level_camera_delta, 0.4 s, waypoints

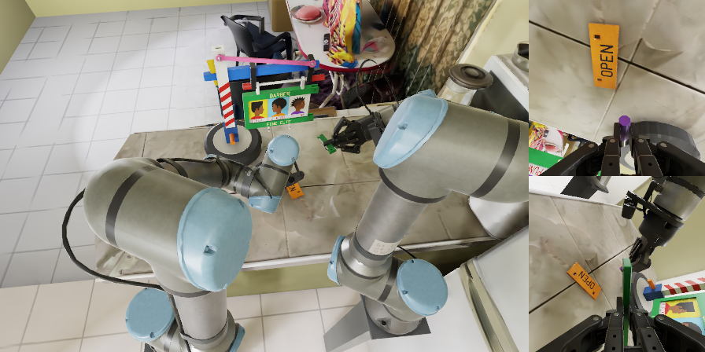R 185 764 635, -87 48 -8, -47 -79 40, 9. L 10 836 621, -8 87 49, -89 16 -43, 14. Camera 945, -2 83 56, 100 3 0

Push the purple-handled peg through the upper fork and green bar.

R514490573438522507491 L574426557512514467486
